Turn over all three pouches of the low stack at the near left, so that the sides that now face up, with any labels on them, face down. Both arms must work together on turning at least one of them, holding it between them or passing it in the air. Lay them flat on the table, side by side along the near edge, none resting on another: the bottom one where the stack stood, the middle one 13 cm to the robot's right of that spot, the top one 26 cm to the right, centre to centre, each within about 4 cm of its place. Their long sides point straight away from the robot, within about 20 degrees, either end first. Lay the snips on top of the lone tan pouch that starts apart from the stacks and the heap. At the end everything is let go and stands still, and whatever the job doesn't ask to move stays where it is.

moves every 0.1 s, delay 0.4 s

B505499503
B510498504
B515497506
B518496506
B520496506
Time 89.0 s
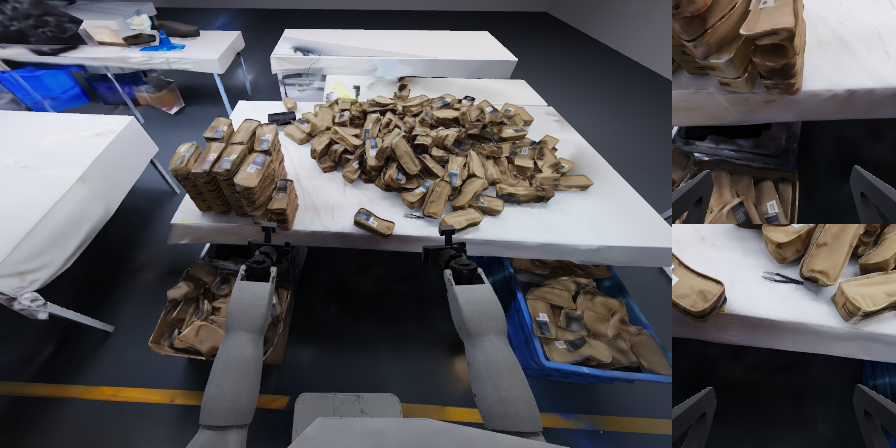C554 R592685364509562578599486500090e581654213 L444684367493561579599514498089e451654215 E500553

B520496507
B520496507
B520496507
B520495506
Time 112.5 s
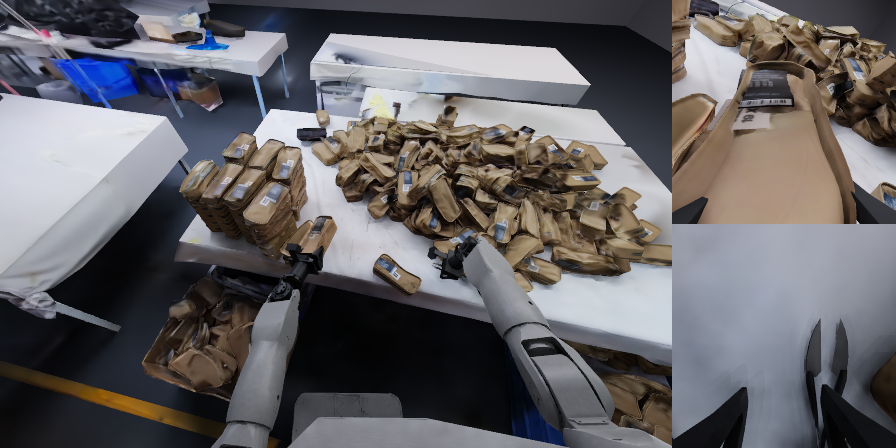C553 R615731359487599505543501590048e604640255 L485693368539516591587462469061e462655213 E500553

hold
R496500495
R492500490
R490501485
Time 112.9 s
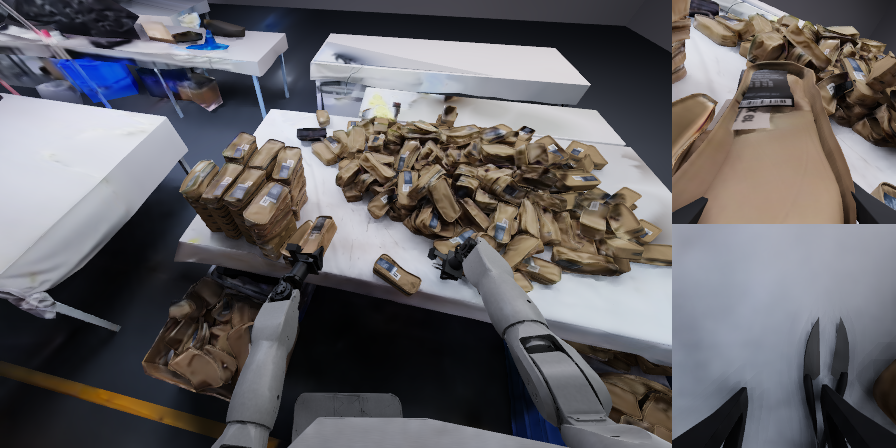C553 R615733359488599505543500590048e604640256 L485693368539516591587462469061e462655213 E500553

R491503482
R495504487
R495503488
R495501489
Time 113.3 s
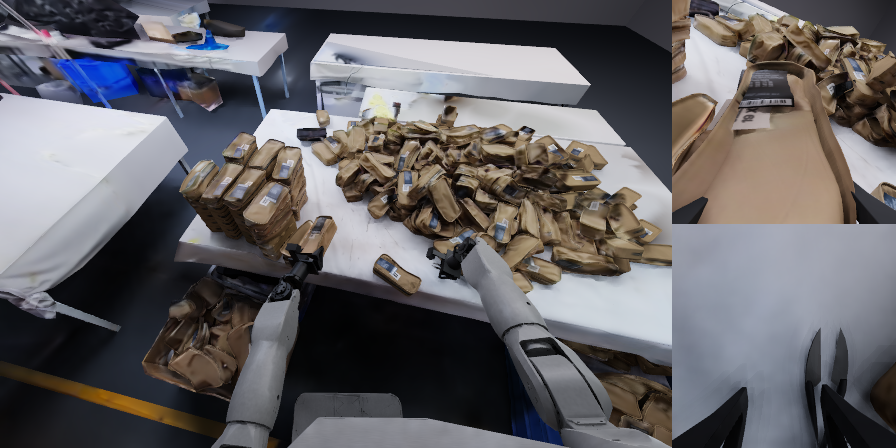C553 R614732359487599507542499591048e603641255 L485693368539516591587462469061e462655213 E500553

R495501489
R498503491
R498502493
R497500493
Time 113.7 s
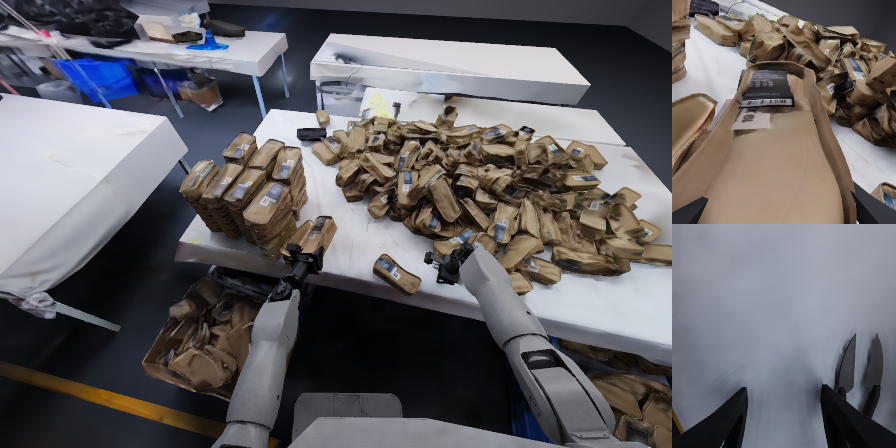C553 R610733355487599506542500591048e603643250 L485693368539516591587462469061e462655213 E500553

R496501491
R496501491
R498501493
R499501495
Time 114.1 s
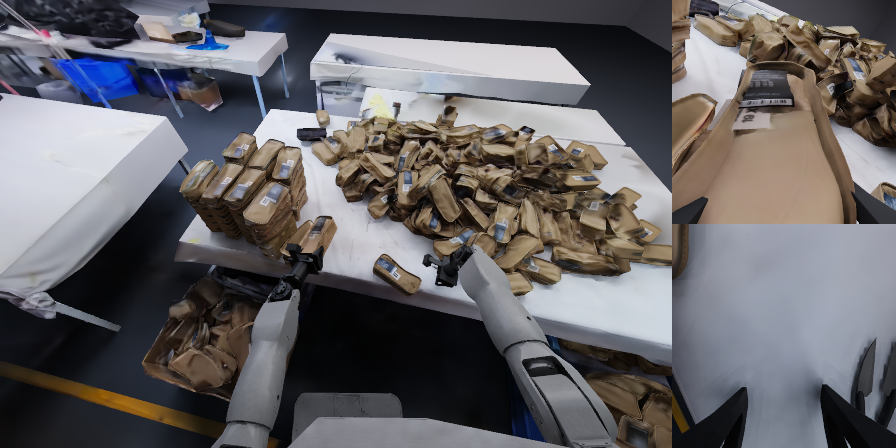C553 R608733352487599506542500591048e603644246 L485693368539516591587462469061e462655213 E500553

R500501497
R501500498
R501500498
R501500498
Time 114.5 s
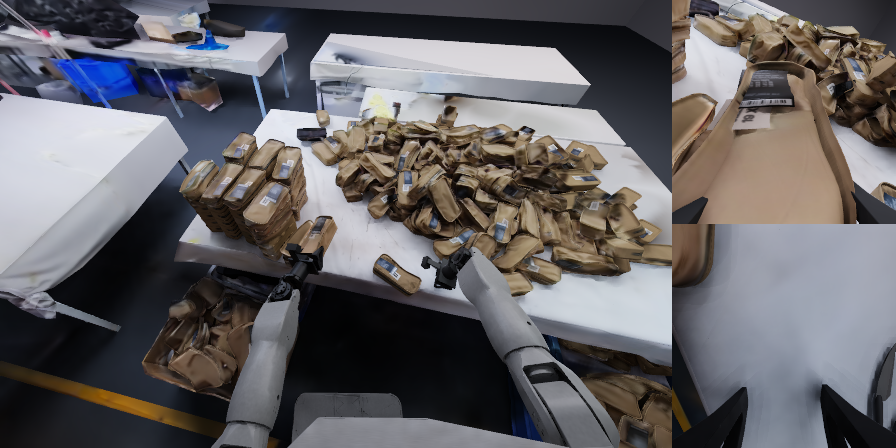C553 R607733350487599506542500591048e603645244 L485693368539516591587462469061e462655213 E500553

hold
hold
hold
R506489506501500498500
R511478513502500496500
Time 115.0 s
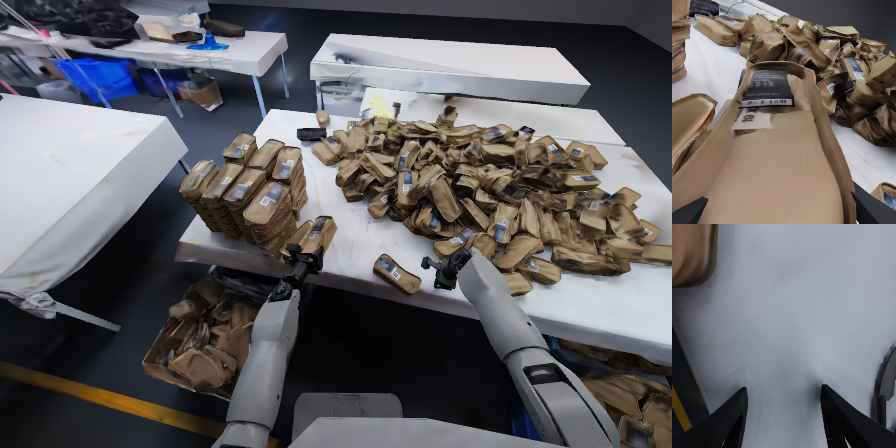C553 R607733349487599506542500591048e604645244 L485693368539516591587462469061e462655213 E500553

R518480522505500494490
R520489526506501493490
R516494525505501493495
R508498514502500496500
R505500511502500497496
R506501512503500497500
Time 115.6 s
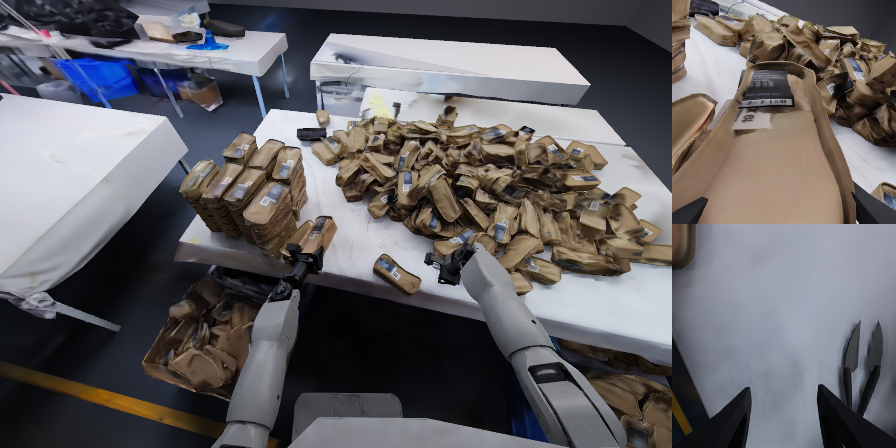C553 R611728353493599509543495590040e606644244 L485693368539516591587462469061e462655213 E500553

R506502511502500497500
R503501509502500498500
R501499509
R500502506
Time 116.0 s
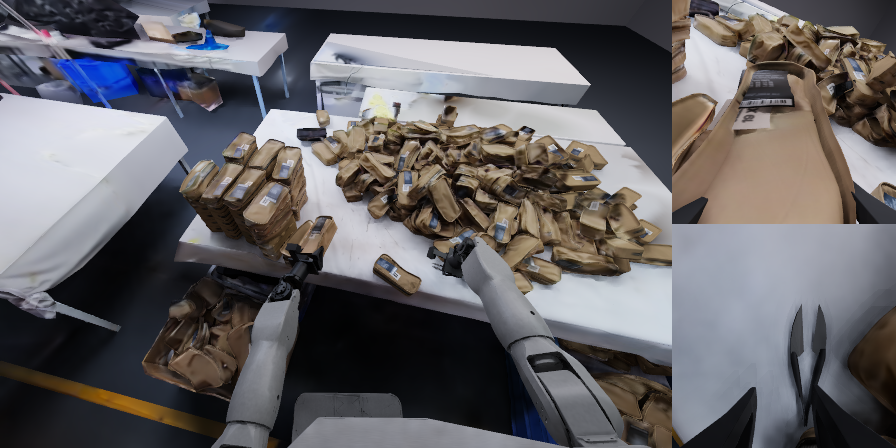C553 R616727359500599513543488589035e606643249 L485693368539516591587462469061e462655213 E500553

R499505505
R499507504
R498506504
R498503504
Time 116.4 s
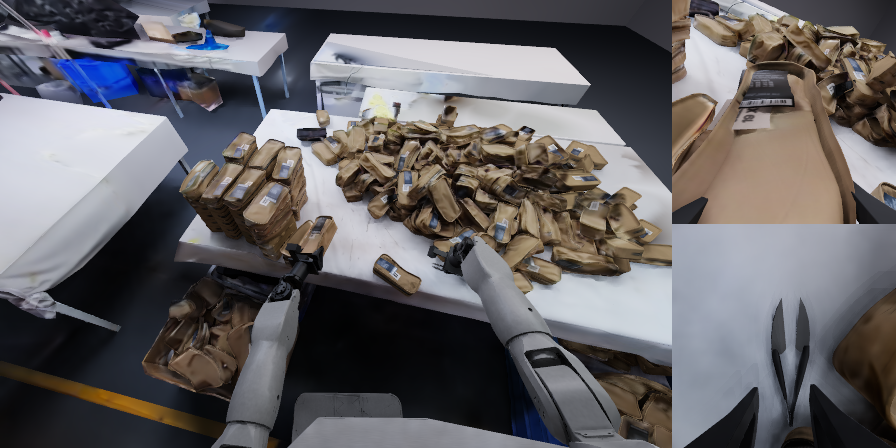C553 R619728362503599515543485589033e605642251 L485693368539516591587462469061e462655213 E500553

R497501503
R497500503
R497499503
R498499503
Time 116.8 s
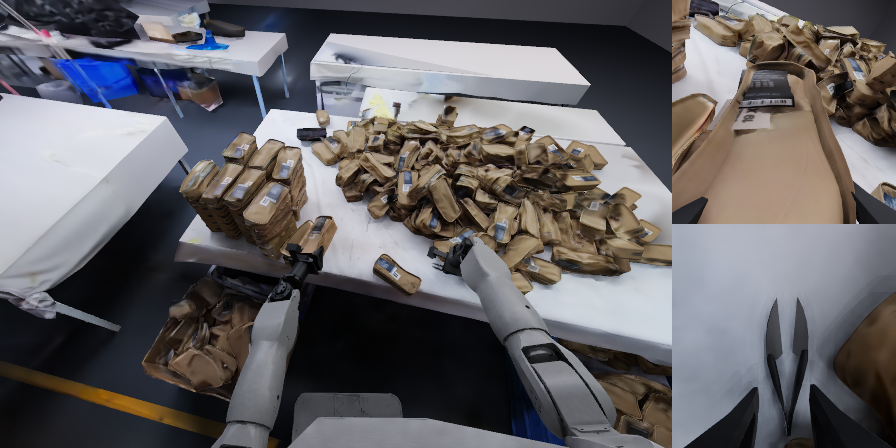C553 R619731362503599515544485589033e604642252 L485693368539516591587462469061e462655213 E500553

R498499503
R498500502
hold
hold
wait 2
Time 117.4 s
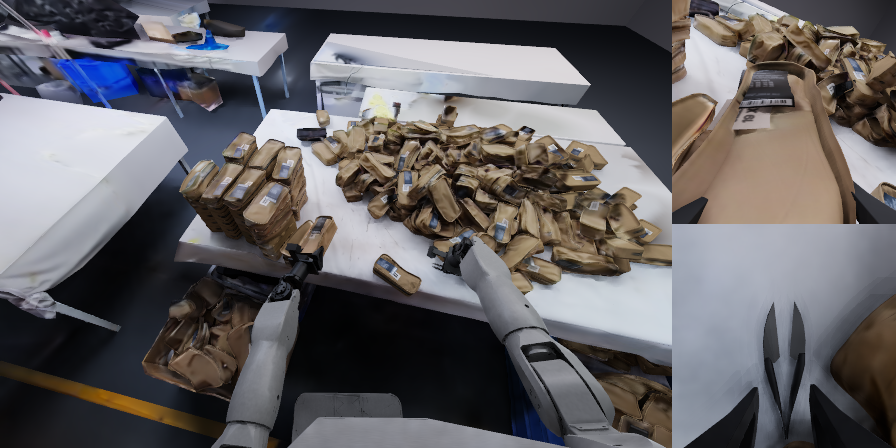C553 R619730363503599515543485589033e604641253 L485693368539516591587462469061e462655213 E500553

hold
R500502501
R501504501499499499500
R500505501
R499504502
R499504501
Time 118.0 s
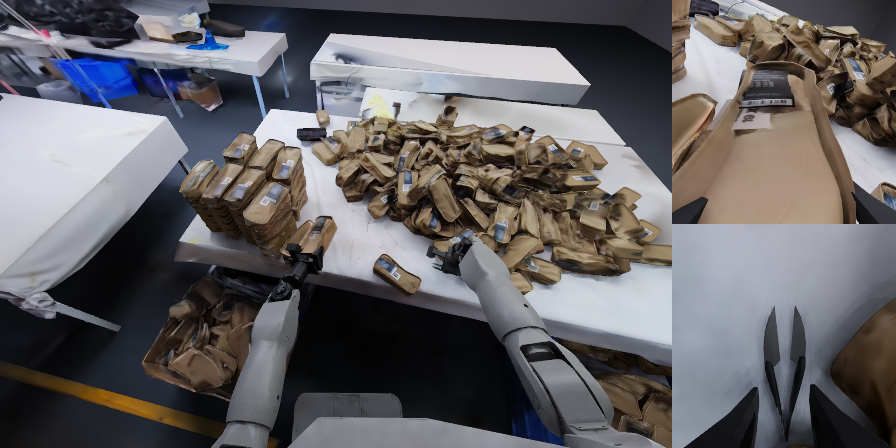C553 R618731363503599515543485589033e604641253 L485693368539516591587462469061e462655213 E500553

R499505500
R499503500
hold
R498502498496500502500
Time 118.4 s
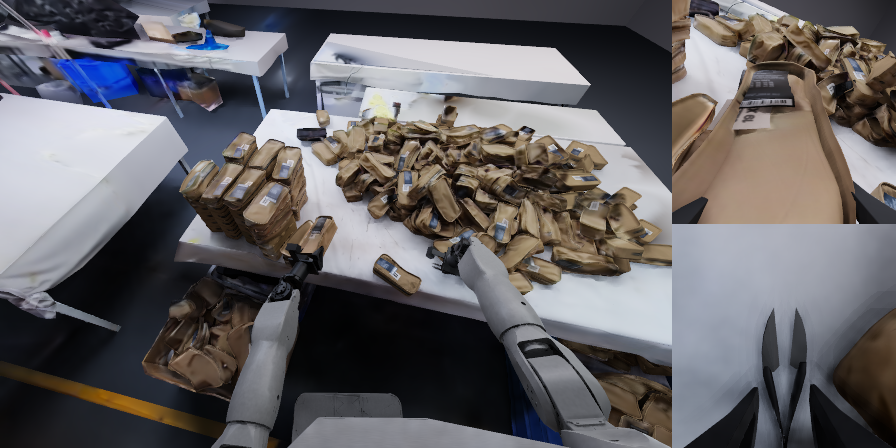C553 R619733363503599515542485589033e603641255 L485693368539516591587462469061e462655213 E500553

R497503496492500504500
R496503495490500505500
R495502496491501505500
R494501495495501503500
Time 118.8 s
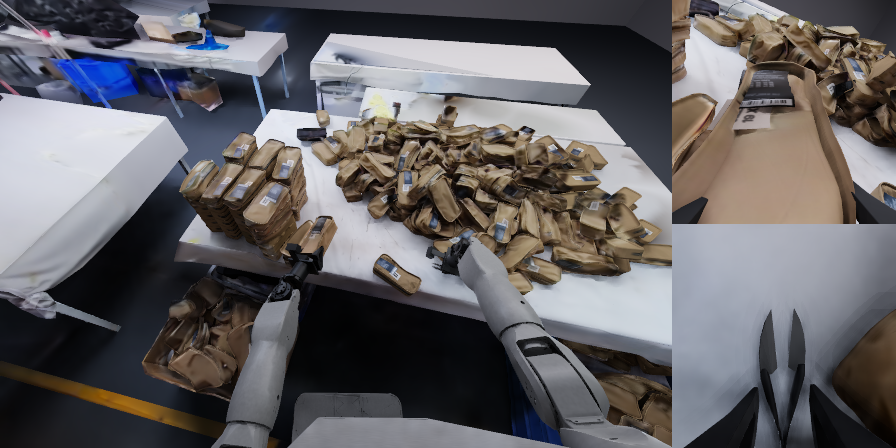C553 R619733364503599514542486590033e603640256 L485693368539516591587462469061e462655213 E500553

R493501493
R493502490
R494503489
R496502492
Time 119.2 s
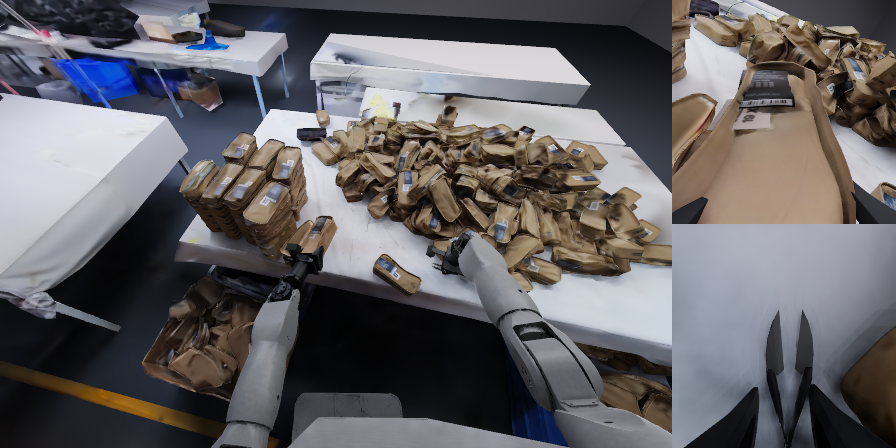C553 R618733363498600503543498590033e602638262 L485693368539516591587462469061e462655213 E500553

R497501493
R496501492
R497502491
R499502494
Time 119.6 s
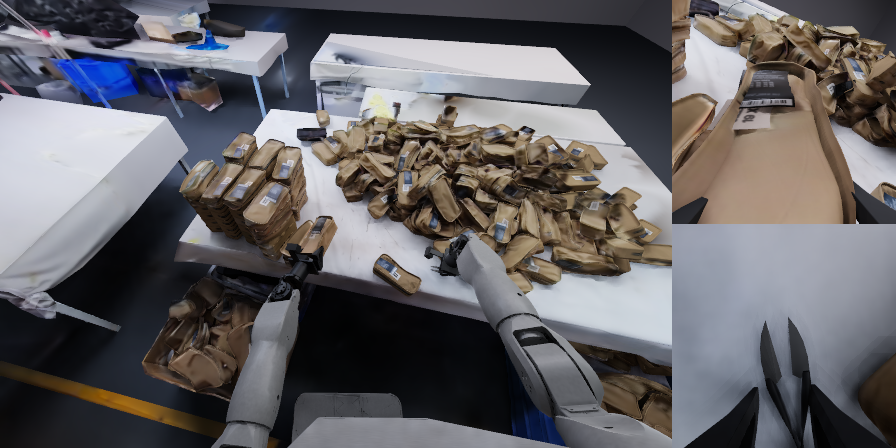C553 R616734361498600503542498591033e602639259 L485693368539516591587462469061e462655213 E500553

R500501497
R500501497
R500501497
R501501497
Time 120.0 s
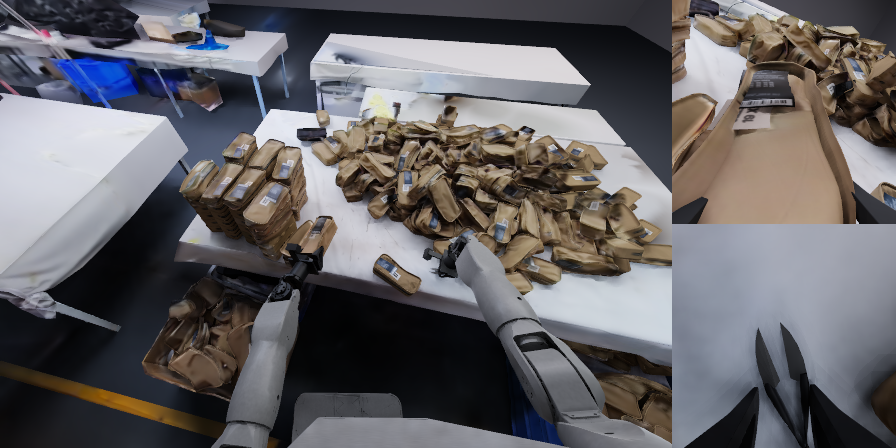C553 R614734359497600503542498591033e602640257 L485693368539516591587462469061e462655213 E500553

R500501498
R500501498
R500501498
R500501498
R500501499499500500467
R500501499499500500467
R502500503501500499482
R503500503502500499483
R502500503502500499483
R502500503
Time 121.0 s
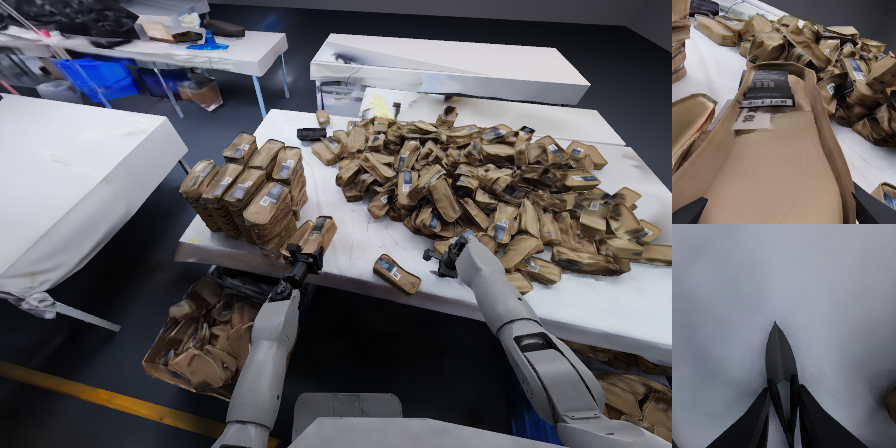C553 R613734358496600500543501590019e602640257 L485693368539516591587462469061e462655213 E500553

R498493503
R494486503
R488475501
R486465502
R481457503
R477453502
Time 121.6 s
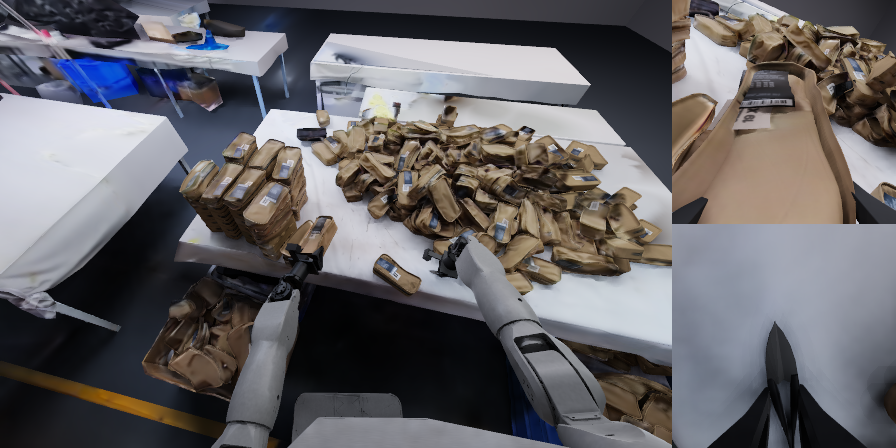C553 R613733358496600502543500590018e602641256 L485693368539516591587462469061e462655213 E500553

R470468501501501500490
R465485500501502500490
R464497497499503500490
R458500494499502501490
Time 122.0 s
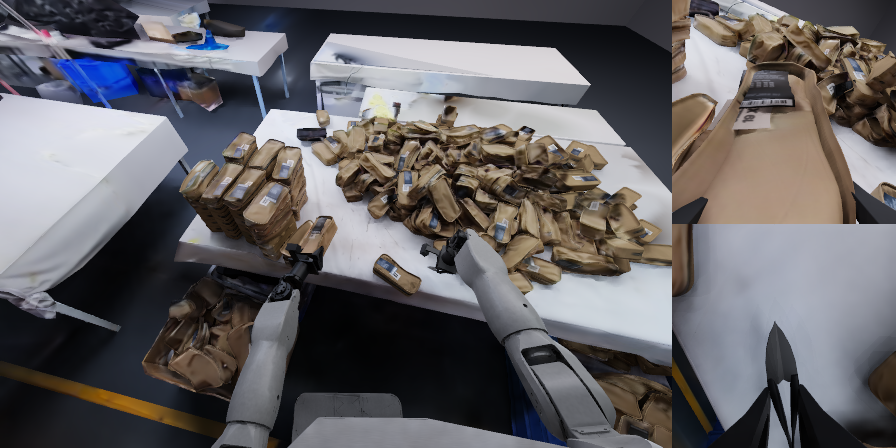C553 R607723357496600501543501590018e604642251 L485693368539516591587462469061e462655213 E500553

R457497497500502502490
R461495499500503502490
R462497499500503501490
R464497499500503500490
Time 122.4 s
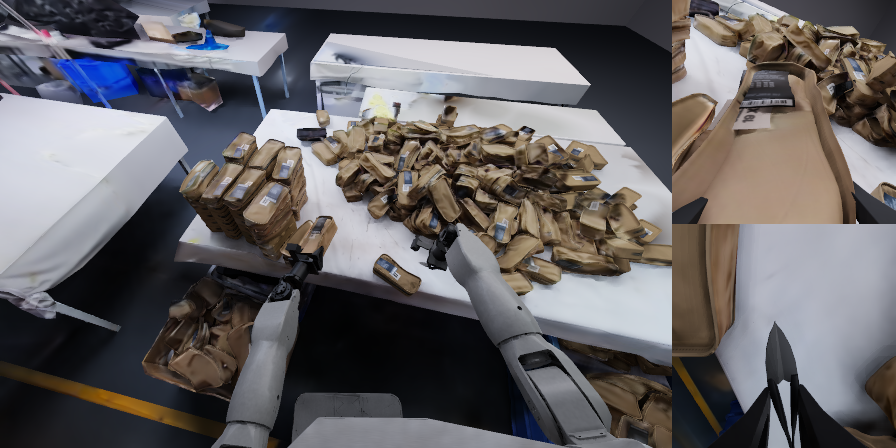C553 R595715357498600501547500588018e602644249 L485693368539516591587462469061e462655213 E500553

R467496499
R473496499500501501490
R480496500e480505498
R485497500500502501490e479505498
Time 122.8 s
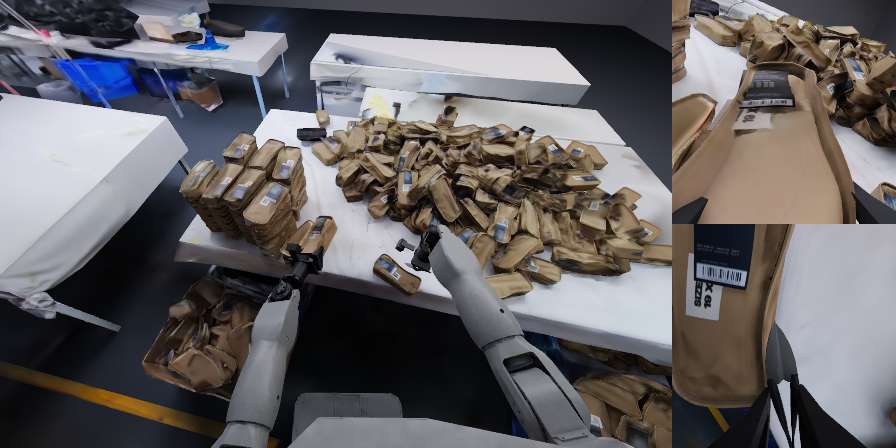C553 R581714356497600501551500586018e595646248 L485693368539516591587462469061e462655213 E500553

R483498500
R482498499
R488497500
R491496500500501500490e484503498
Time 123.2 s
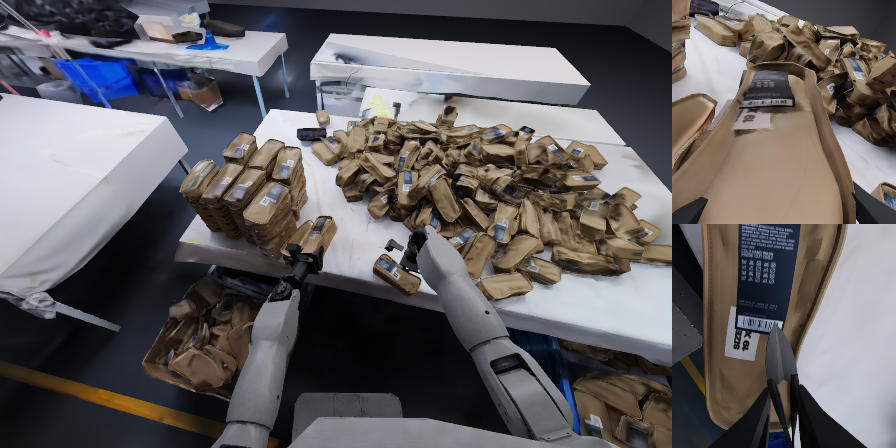C553 R572714355498600501553500585018e589647248 L485693368539516591587462469061e462655213 E500553

R493496501e481503497
R486497500
R484498499
R493497500
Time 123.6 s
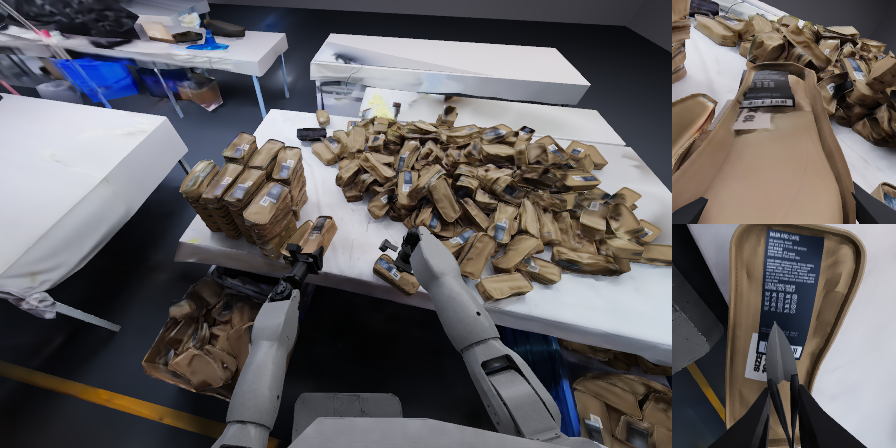C553 R567715355497600501554501584018e584648248 L485693368539516591587462469061e462655213 E500553

R499496501e493501499
R502496502e494501499
R498497502
R494497501
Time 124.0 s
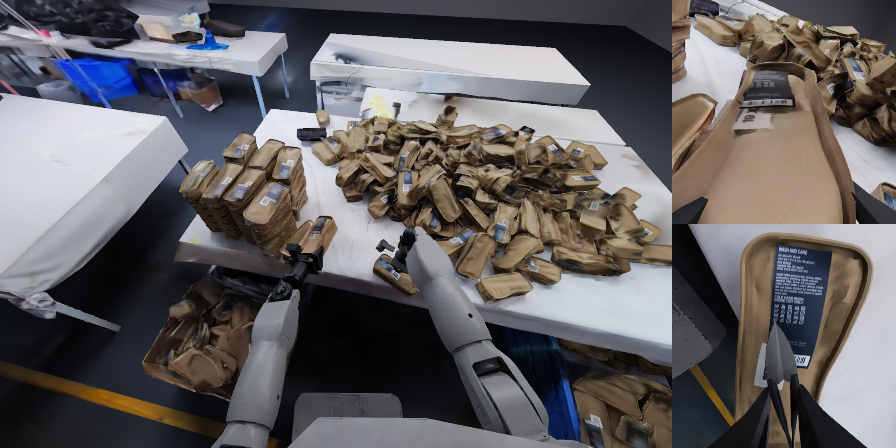C553 R564715354497600501555501584018e580649247 L485693368539516591587462469061e462655213 E500553

R497497501
R501498501
R502499501
hold
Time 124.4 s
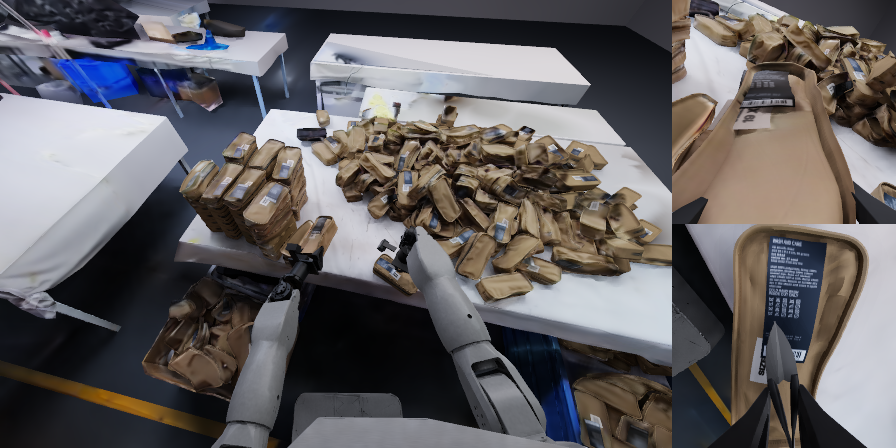C553 R565714354498600501555501584018e579649247 L485693368539516591587462469061e462655213 E500553

hold
hold
R500504501500505500490
R500508501501509500490
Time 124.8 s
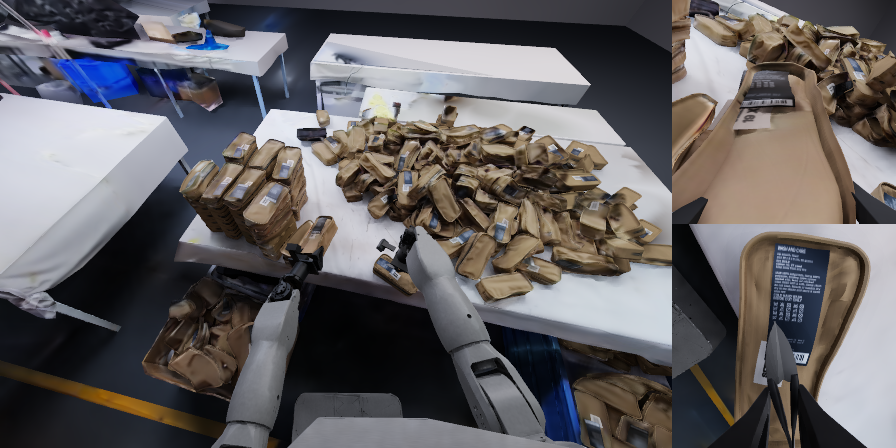C553 R564714354497600501555501584018e578649247 L485693368539516591587462469061e462655213 E500553

R498511501501510500490
R496512500500509501490e472501499
R496513498499506501490e471500499
R492514498500503501490
R489509497499500501523
R497504498500500500523
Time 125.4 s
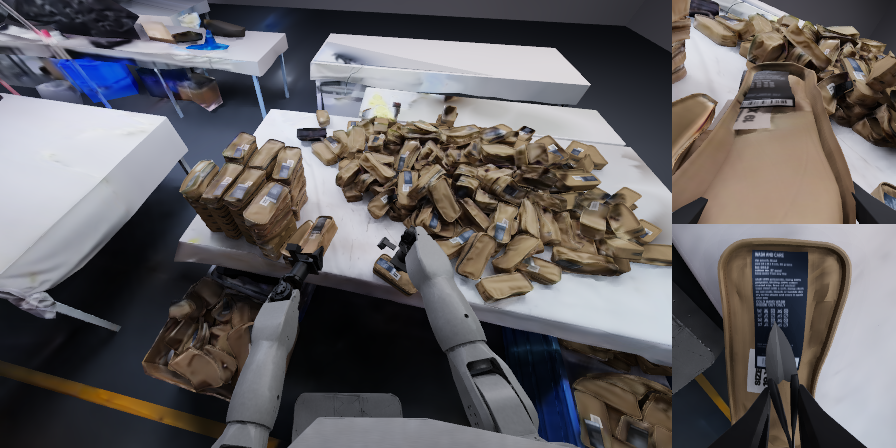C553 R565716356497600503563500577018e574649247 L485693368539516591587462469061e462655213 E500553

R502501500500501500520
R503501500
R502501500
hold
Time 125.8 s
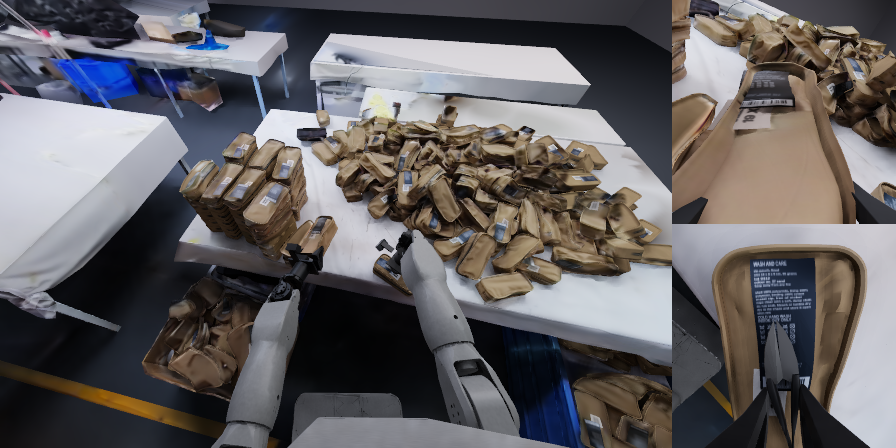C553 R563720355496600503566500575029e567649247 L485693368539516591587462469061e462655213 E500553

hold
R501486498 L505501501497502495490
R501471497501500501500 L510501502494504489490
R502473499 L510500502495503491490
R505481497506498504507e493505483 L510498505494503490490
R505484492510496508507e490508472 L516498505492506486490e501500512
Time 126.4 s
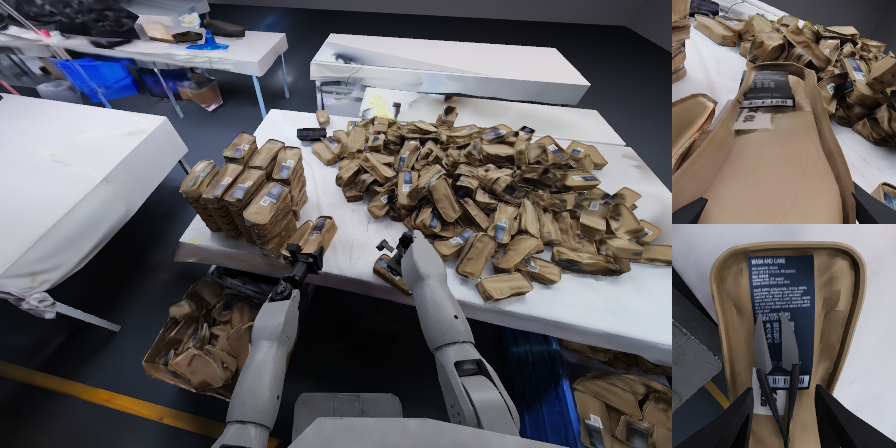C553 R563719355496600502567501574040e567649247 L485693367539517590587461469061e462655213 E500553

R500489487512496511511 L518498506491507483490e501500515
R495494485511495512508 L516498507490506484490
R500495488511495511511 L516498506490506484490
R502495489511495511507 L517498505491506484490
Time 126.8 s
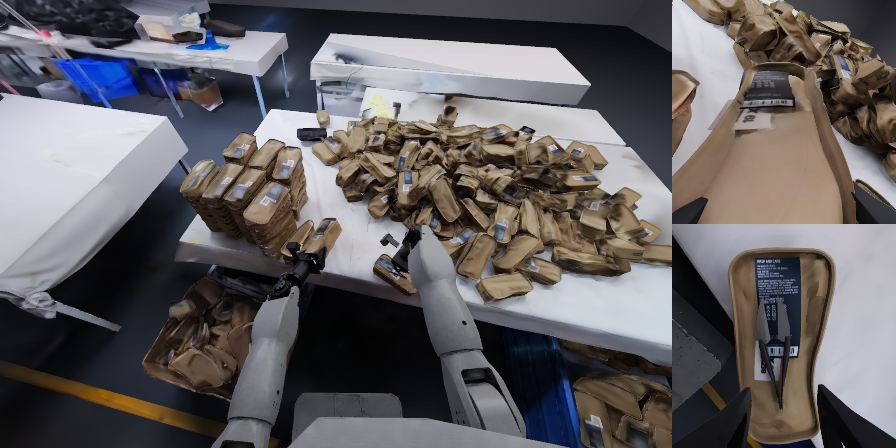C553 R565708356492599509566498575045e569650242 L489694367547519586578445470061e463655215 E500553

R502493490512496511510e511505473 L519498505491506484490
R503493490512496511507e514504474 L519498506490506483490
R505495488511495510510 L518497506491506483490e502498519
R508495490511496509507 L518497506491506483490e500497520
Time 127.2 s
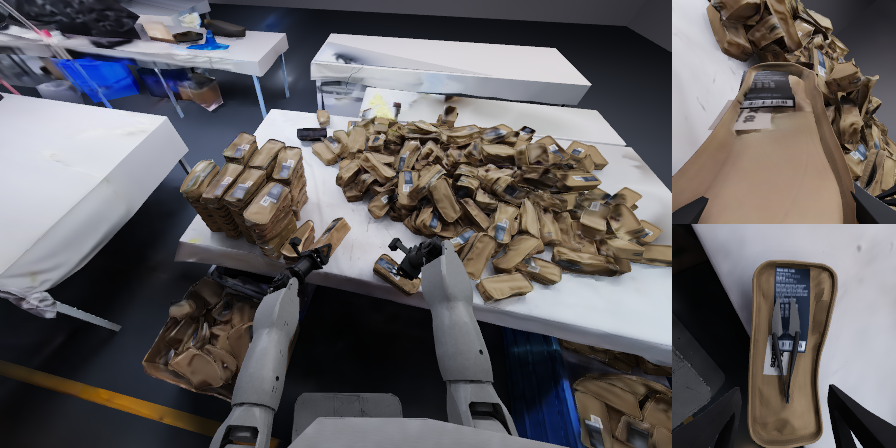C553 R566705351475594524561495579058e567653230 L495694369559519579560425473061e464655221 E500553

R504494490511495510511 L517498506491507484490
R501493491511495510508e510501480 L515498506491506485490
R501497493507498506500e511501486 L510498505494504490490
R504499493505498504507 L511497504496503491490e496498511
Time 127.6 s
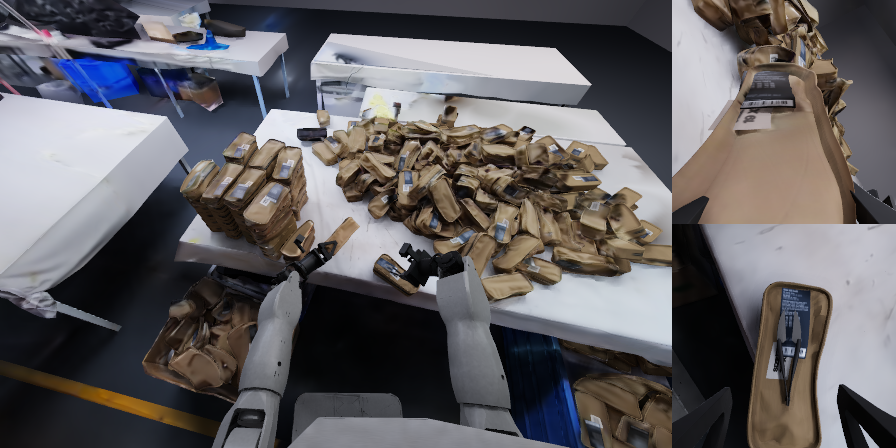C553 R567701349459583538557490582070e570655221 L503694370569514571538410481061e466654227 E500553

R504496495506497506507 L511498503495504490490e492498511
R502495496507497506500 L509500503494504492490
R501498496505498504500 L502499504496502494490
R500499495504499504505e508500492 L504498503497502493490
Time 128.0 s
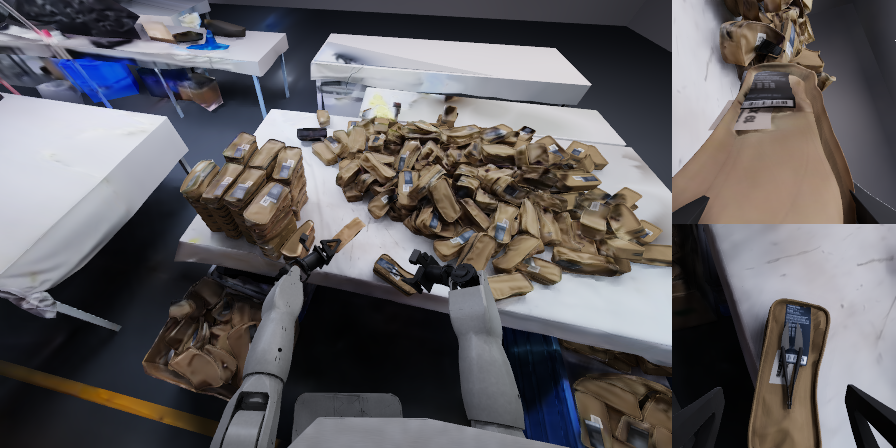C553 R568699345448572546554486583081e573655215 L507693371576509565520403489061e467653234 E500553

R500499495504498505505e509500492 L509498502496503492490e491498511
R503499494505497504500 L511498503495503492490e489497512
R506500496503499503500 L505500502497503496490
R501501497 L496499504
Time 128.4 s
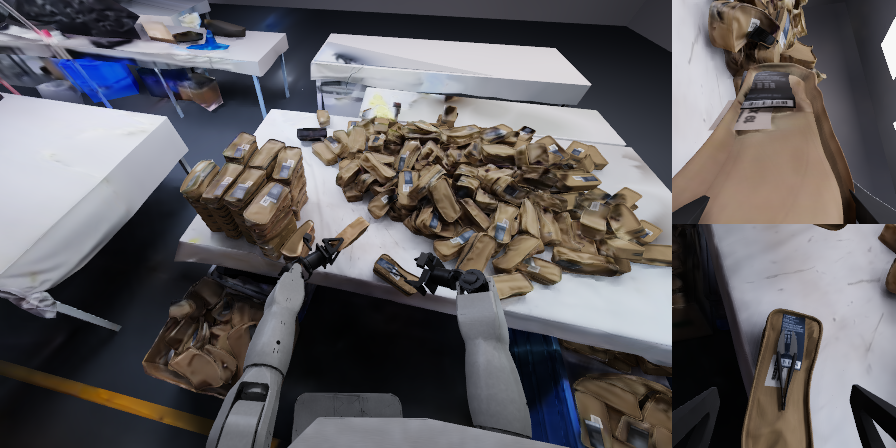C553 R569696345441563551553482583086e574655212 L510693372579505561510401496061e466652237 E500553

R498502499 L497499503
R498501500 L500499501
hold
hold
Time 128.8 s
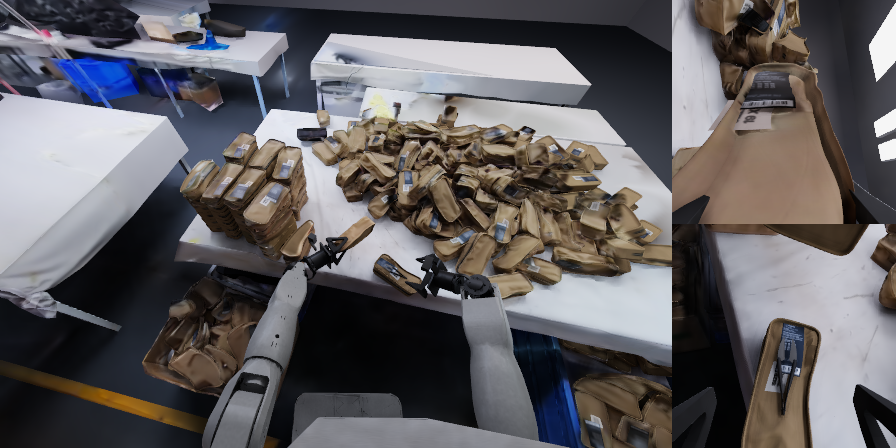C553 R570695344437557553552480583090e576655210 L514693372582501558501400501061e464651240 E500553

hold
hold
hold
hold
hold
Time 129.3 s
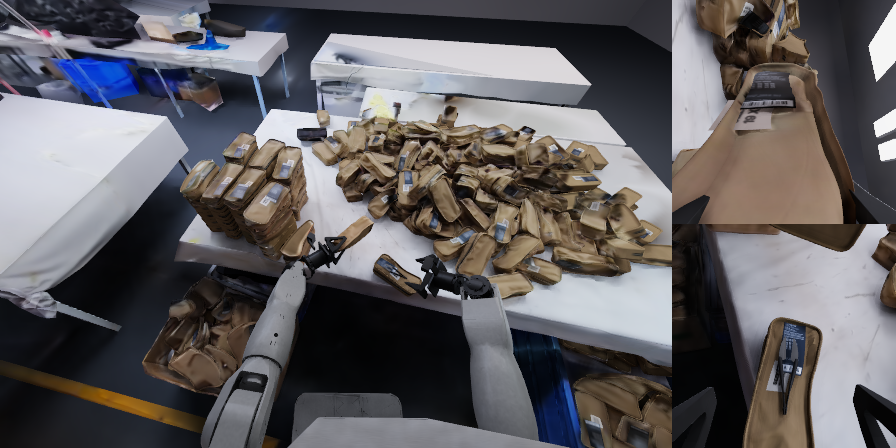C553 R570695343437557553552480583090e576655210 L513693373582501558501400501061e463651241 E500553

R498499500e500500499
R495497502501500502500e500500500
R490494504502500505500e500500500
R486491506503500507500e500500501
R482489508503501509500e501500502
R479486510503501511500e501500502
R477482511504501513500e502500503
R476480512504502515500e502500503
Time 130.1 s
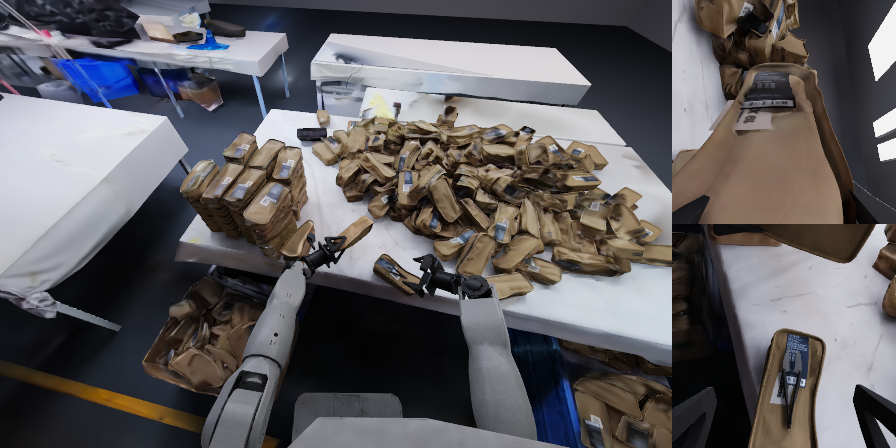C553 R566694344434553553552482583090e576655210 L513693373582501558501400500061e463651241 E500553

R474479512503502516500e502500503
R474478511503503517500e502500504
R475475512503503519500e502500504
R477476512501503520500e502500505
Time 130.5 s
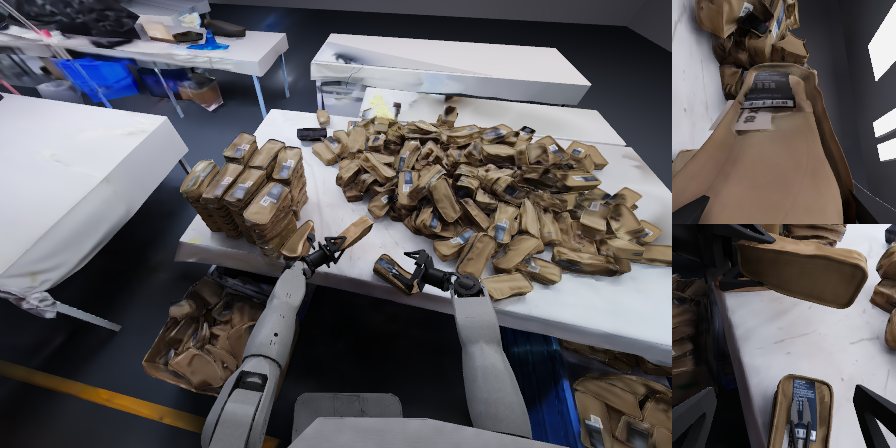C553 R556687348426537557556488582090e576655211 L513693373582501558501400500061e463651241 E500553

R480477512500504521500e503500505
R482477512499505522500e503500505
R484480512497505522500e503500505
R487483512495506522500e503500505
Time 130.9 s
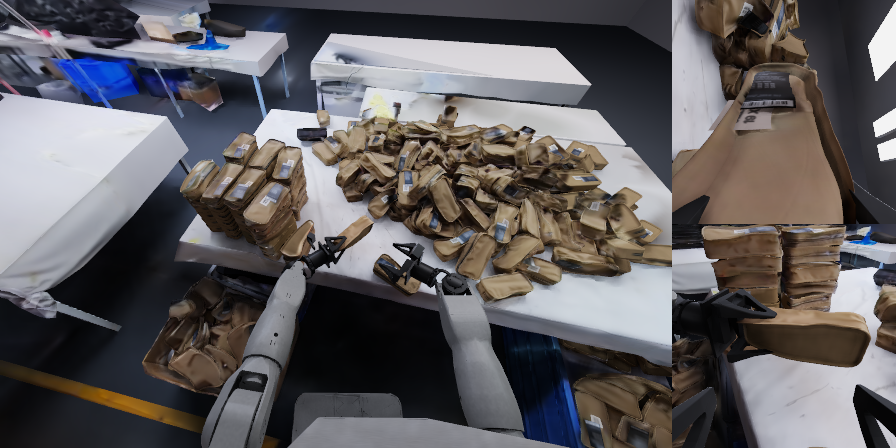C553 R545677352421513560561501579090e577655212 L513693373582501558501400500061e463651241 E500553

R490485512494506523500e503500505
R492489512493506523500e503500505
R495495512492506522500e504500505
R496499512490506521500e504500505
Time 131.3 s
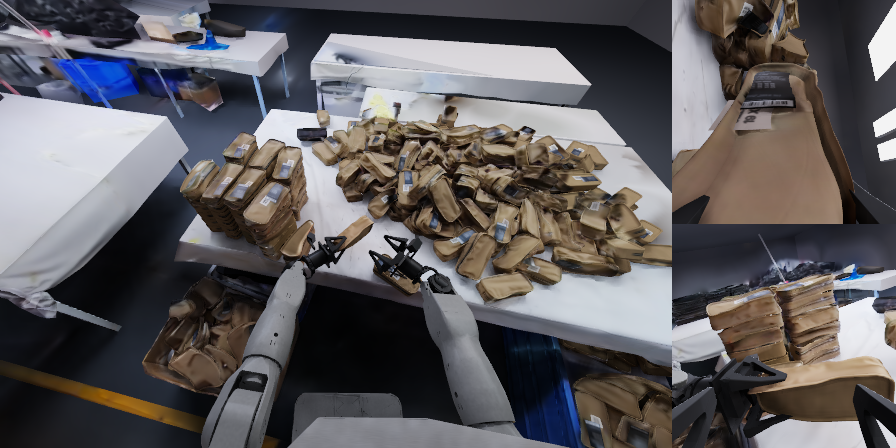C553 R537668357426489566563524574090e577655214 L513693373582501558501400500061e463651241 E500553

R498504512488506520500e504500505
R499508511488506520500e503500504
R500512509487506519500e503500504
R499517508486505518500e504500504
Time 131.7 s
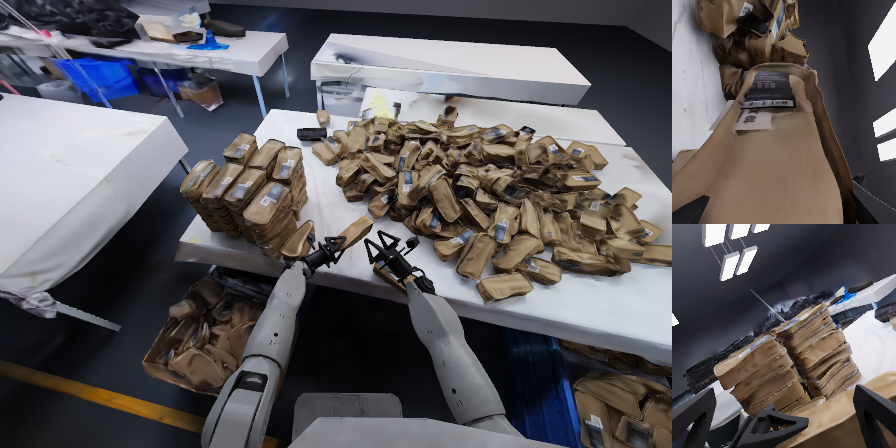C553 R533664361439473574555553565090e578655215 L513693373582501558501400500061e463651241 E500553

R499520507486504517500e504500504
R500523507485505516500e504500505
R499524505485505514500e503500504
R497525502486503513500e503500503
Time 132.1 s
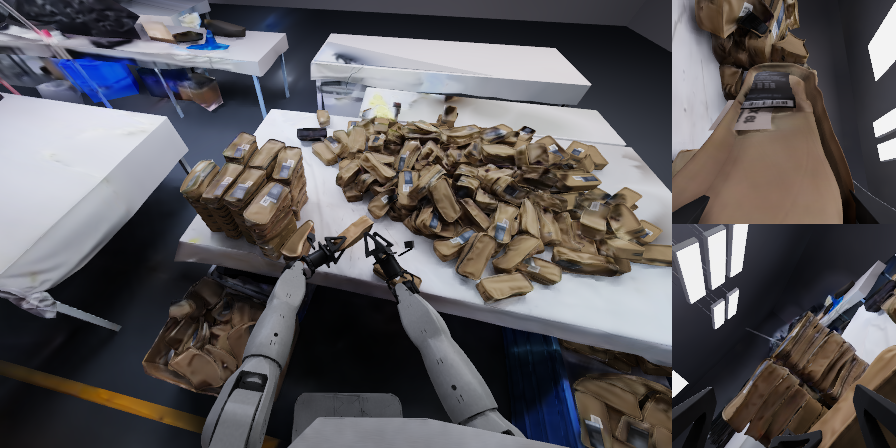C553 R532667365455471584540578548090e579655217 L513693373582501558501400500061e463651241 E500553

R497525501487503512500e503500503
R498525500487503510500e503500503
R498522500489502509500e503500503
R498520499490502508500e503500503
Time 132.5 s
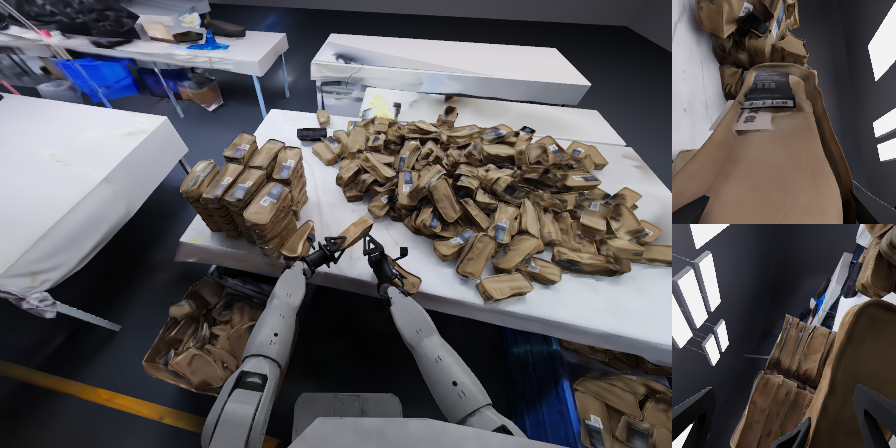C553 R531677367466480592521594528090e580655218 L513693373582501558501400500061e463651241 E500553

R498518499491502506500e502500503
R499514499493501505500e502500502
R499510499495501503500e501500502
R500506500e501500501
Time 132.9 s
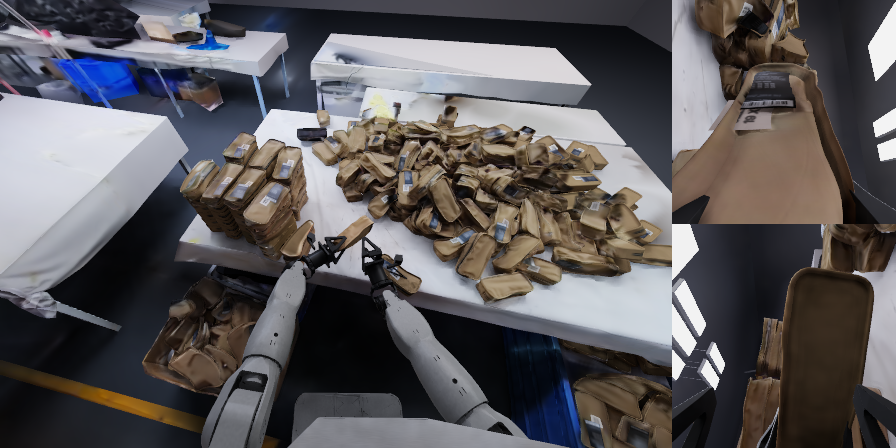C553 R529686367472492596506599510090e581654219 L513693373582501558501400500061e463651241 E500553

Re501500501
hold
hold
hold
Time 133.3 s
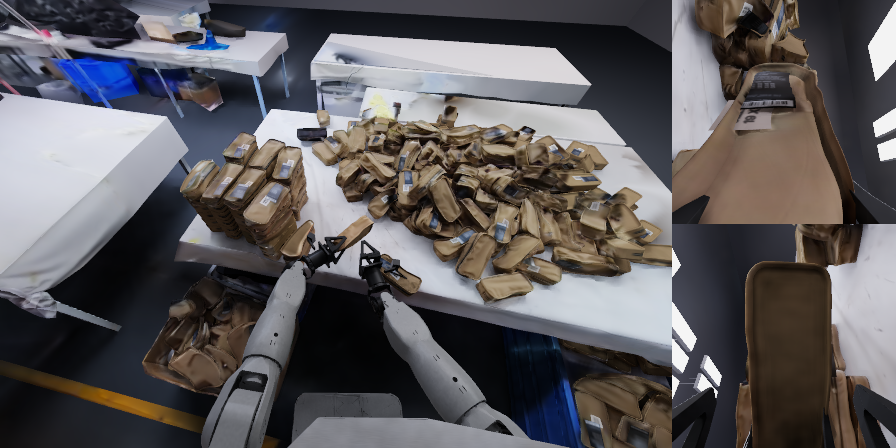C553 R528692366474499597500600501090e581654219 L513693373582501558501400500061e463651241 E500553

hold
R497500513500500501500
R494501524
R493499525
R491493521
R493495517
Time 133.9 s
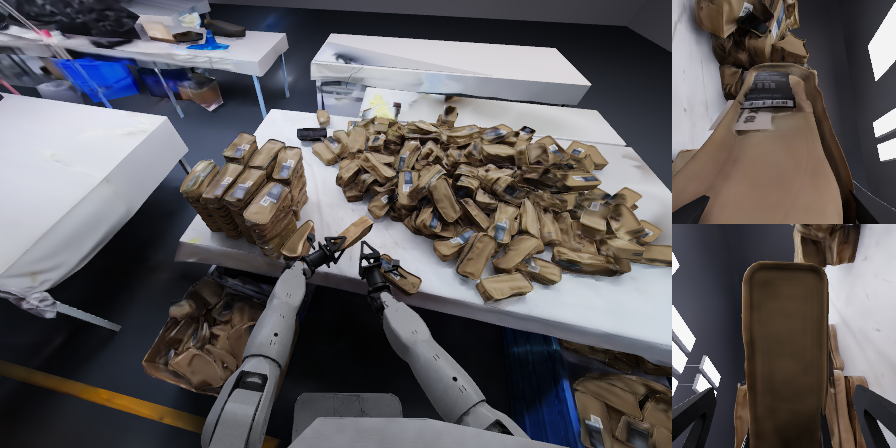C553 R528692366474499597500600501090e581654219 L513693373582501558501400500061e463651241 E500553

R494500514
R495500511
R495499508
R495499507
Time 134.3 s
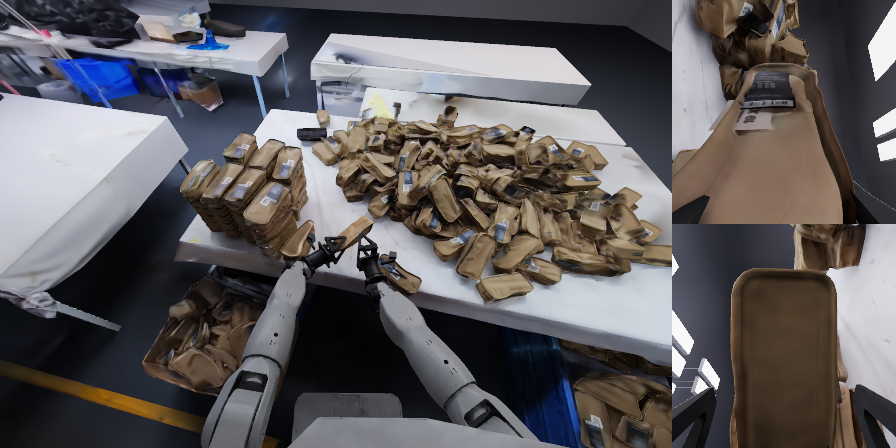C553 R526692375475499597500600501090e578654228 L513693373582501558501400500061e463651241 E500553

R496499507
R496499508
R496498508
R496499506
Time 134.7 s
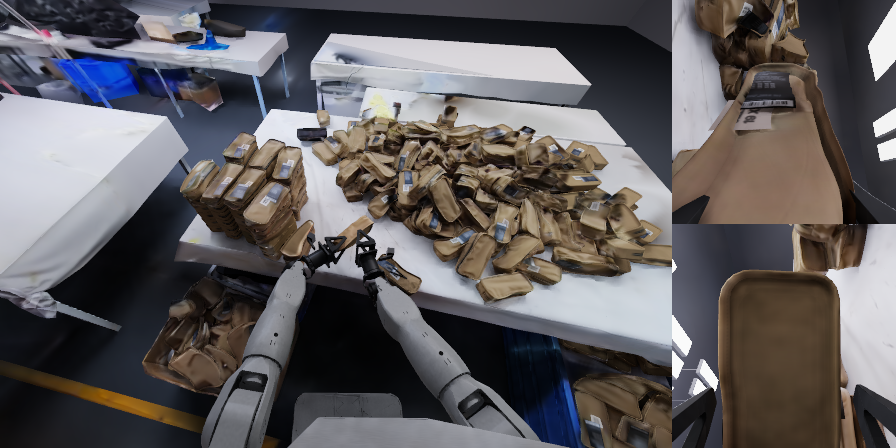C553 R525693379475500597500600500090e576653232 L513693373582501558501400500061e463651241 E500553

R496499503500499501460
R497499500500499501460
R498500499500499501460
R498499499500499500460
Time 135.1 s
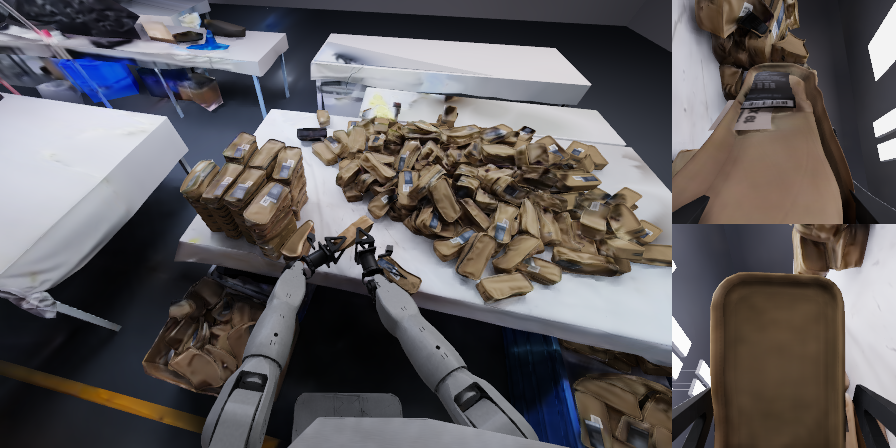C553 R525693382475500597500600500090e575653234 L513693373582501558501400500061e463651241 E500553

R498499500500499500460
R499500500500499500460
hold
hold
